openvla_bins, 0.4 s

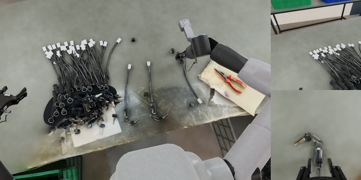R 234 -161 1043, -4 3 100, 98 -19 5, 37. L -476 0 831, 9 -60 79, 99 11 -3, 70. Camera 997, 0 -29 -96

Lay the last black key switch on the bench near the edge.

128 129 138 126 128 128 134 128 128 128 128 128 128 255
